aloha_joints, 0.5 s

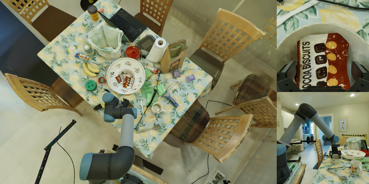R joints -154 -57 102 -124 -113 115, 491 277 47, 1 -43 -90, -100 -5 2, 85. Camera 373 115 1387, 22 10 -97, 43 -90 0
[-2.695, -0.987, 1.782, -2.170, -1.969, 2.005, 1.00]

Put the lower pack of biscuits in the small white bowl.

[-2.738, -1.020, 1.632, -2.159, -1.871, 1.346, 0.88]
